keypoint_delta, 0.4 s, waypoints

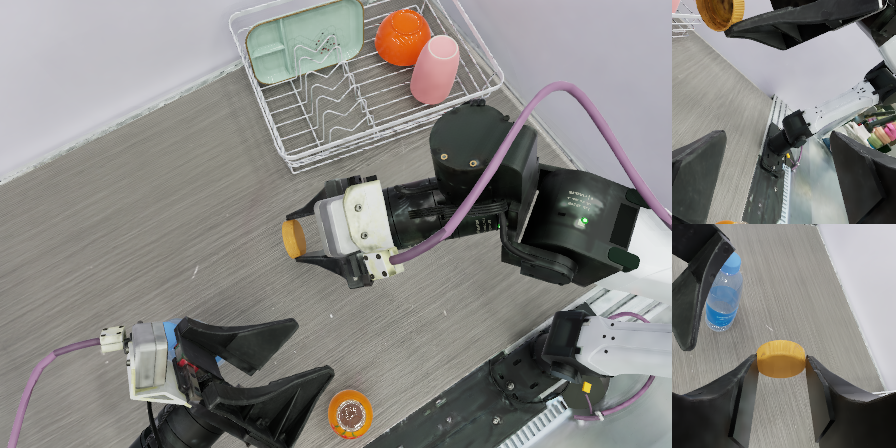R -34 443 141, -95 27 -14, -24 -38 89, 38. L -38 481 35, 67 -15 72, 44 -70 -56, 86. Camera 758, 0 94 33, 100 0 0

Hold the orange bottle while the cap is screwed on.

R482489509522555558538584489 L482588466556601388556506463
